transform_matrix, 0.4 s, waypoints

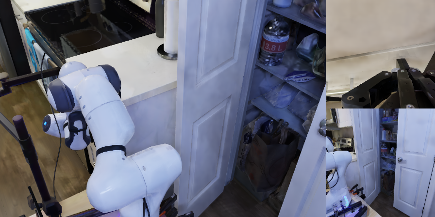R 632 -157 -242, 10 -71 -70, -97 8 -22, 0. Camera -499 248 877, 65 -43 -63, -55 -83 0
matrix: -0.206 -0.974 0.099 0.632 -0.698 0.076 -0.712 -0.157 0.685 -0.216 -0.696 -0.242; gripper: 0.000

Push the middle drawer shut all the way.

matrix: -0.180 -0.979 0.094 0.630 -0.692 0.058 -0.720 -0.176 0.699 -0.195 -0.688 -0.241
